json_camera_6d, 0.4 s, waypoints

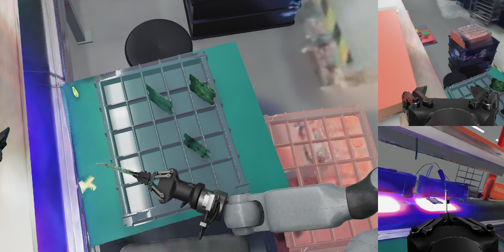R -148 123 1066, -93 -29 23, 31 -95 7, 4. L -366 0 730, 14 -54 83, 98 17 -6, 89. Camera 1216, 0 -35 -94
{"right": {"position": [-0.148, 0.123, 1.066], "rotation": [-0.194, -0.135, -0.972, 0.309, -0.948, 0.070], "gripper": 0.004}, "left": {"position": [-0.366, 0.000, 0.730], "rotation": [0.106, -0.828, -0.551, 0.984, 0.166, -0.059], "gripper": 0.089}}

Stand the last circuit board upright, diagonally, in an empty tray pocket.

{"right": {"position": [-0.077, 0.103, 1.138], "rotation": [-0.151, -0.456, -0.877, 0.616, -0.737, 0.277], "gripper": 0.000}, "left": {"position": [-0.366, 0.000, 0.730], "rotation": [0.106, -0.828, -0.551, 0.984, 0.166, -0.059], "gripper": 0.089}}
